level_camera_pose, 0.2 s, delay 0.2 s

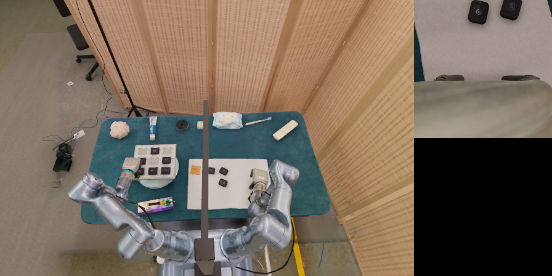R 227 1204 474, -46 88 10, 22 0 98, 55, tips -21 89 126, -35 132 145, -32 80 87, -47 77 77, -62 78 66. L -389 1181 529, 17 99 2, 2 -2 100, 47, tips 1 87 125, 17 129 143, 24 77 98, 36 78 78, 52 78 69. Camera 1287, -1 85 53, 100 1 0
R557801369454588510522500598055t500500500i500500500m500500500r500500500l500500500 L403795382517599502502498600047t500500500i500500500m500500500r500500500l500500500

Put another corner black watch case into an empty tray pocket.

R557801369454588510522500598061i500499500 L403790382517599502502498600054i500499500
